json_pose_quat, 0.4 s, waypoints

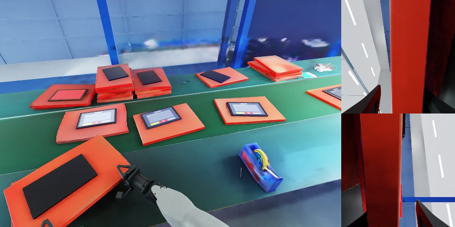R 600 290 78, 54 84 4, -4 -2 100, 44. L 380 493 72, 83 56 2, 0 2 -100, 45. Base. Camera 154 57 750, 79 1 -62, 0 -100 -1
{"right": {"position": [0.600, 0.290, 0.078], "rotation": [0.210, 0.185, 0.669, 0.689], "gripper": 0.044}, "left": {"position": [0.380, 0.493, 0.072], "rotation": [0.633, -0.618, 0.332, -0.327], "gripper": 0.045}, "base": [0.000, 0.000, 0.000]}

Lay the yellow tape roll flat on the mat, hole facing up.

{"right": {"position": [0.603, 0.288, 0.072], "rotation": [0.209, 0.197, 0.673, 0.682], "gripper": 0.046}, "left": {"position": [0.378, 0.495, 0.070], "rotation": [0.630, -0.621, 0.332, -0.327], "gripper": 0.046}}
